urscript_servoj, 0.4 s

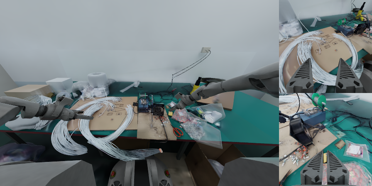R joints 40 -52 -152 -72 84 -6 35, 500 -316 52, 38 42 -83, 76 -65 1, 14. L joints 96 54 -43 -119 -25 59 -57, 333 419 144, 61 -36 -71, -50 -87 0, 119. Base. Camera -129 24 586, 88 -2 -47, -2 -100 1
servoj([0.6973, -0.8992, -2.6579, -1.2484, 1.4715, -0.1005, 0.6194]) # right
rq_move(225) # right
servoj([1.6757, 0.9342, -0.7515, -2.0714, -0.4352, 1.0333, -0.9895]) # left
rq_move(2) # left
set_base([0.000, 0.000, 0.0000])

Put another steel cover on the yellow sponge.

servoj([0.8370, -0.8709, -2.7366, -1.3772, 1.2918, -0.0955, 0.6686]) # right
rq_move(222) # right
set_base([0.000, 0.000, 0.0007])
